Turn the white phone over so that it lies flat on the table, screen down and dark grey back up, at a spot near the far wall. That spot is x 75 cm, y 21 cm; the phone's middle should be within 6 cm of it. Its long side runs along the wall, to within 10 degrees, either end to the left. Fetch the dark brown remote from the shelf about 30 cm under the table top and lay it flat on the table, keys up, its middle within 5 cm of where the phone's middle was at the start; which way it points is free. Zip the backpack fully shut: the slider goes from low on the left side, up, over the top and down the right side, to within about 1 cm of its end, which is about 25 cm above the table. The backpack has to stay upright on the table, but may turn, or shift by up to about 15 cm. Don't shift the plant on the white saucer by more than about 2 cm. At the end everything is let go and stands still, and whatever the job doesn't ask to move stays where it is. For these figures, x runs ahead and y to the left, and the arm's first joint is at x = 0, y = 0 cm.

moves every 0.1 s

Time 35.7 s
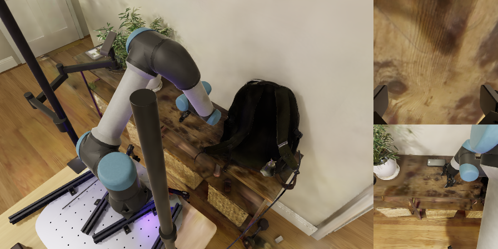C549 R496753483463591518455499411085

R487501488503498503500
R488501488503498502500
R488501487504498502500
R488501487504497502500
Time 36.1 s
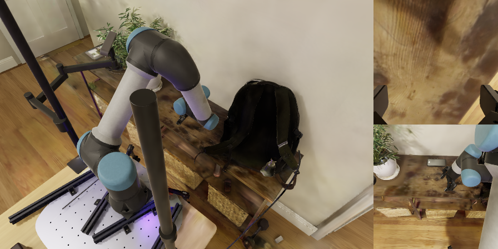C549 R492753479460589521457502410085

R487501487504497503500
R487501488504497502500
R487502488504498502500
R487502488504498502500
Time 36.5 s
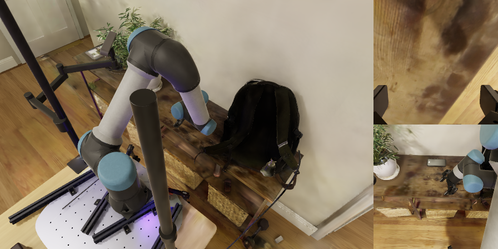C549 R488753475456587524460505408085

R487502488503498503500
R487501488504497502500
R488502488504497502500
R487502488504497502500
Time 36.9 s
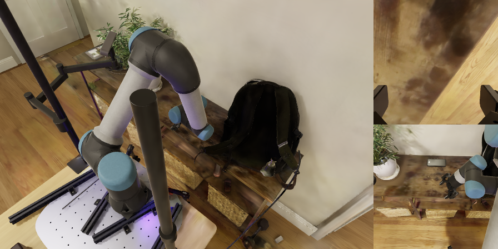C549 R483754471453584527463509408085

R487502488504498502500
R486503487504498502500
R487503487504498502500
R487503488503497503500
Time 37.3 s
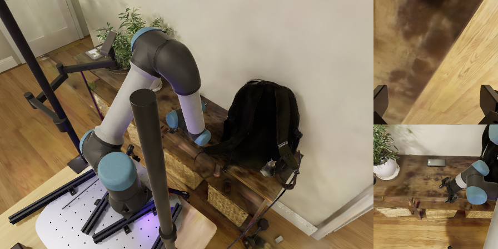C549 R479754467451582530466513407085

R486504488503497503500
R486505488504497503500
R485506487504497502500
R485506487504497503500
